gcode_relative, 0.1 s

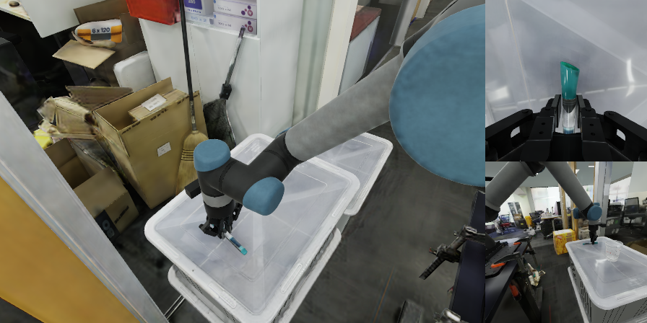R 697 114 40, 0 0 -100, -21 -98 0, 18. Camera 385 408 713, 44 -56 -70, -81 -58 -5

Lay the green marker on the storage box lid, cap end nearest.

G91 G1 X-1.5 Y-7.0 Z18.0 A0.3 B0.0 C-3.9 S0.0
